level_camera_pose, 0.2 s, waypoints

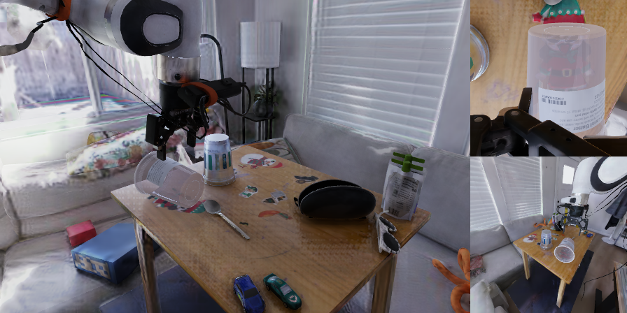R -137 254 646, -12 99 10, -58 1 -82, 89. Camera 392, -1 38 92, 100 3 0
R466564412488599510442501418089

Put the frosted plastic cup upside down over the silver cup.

R469568412472594519445501417089
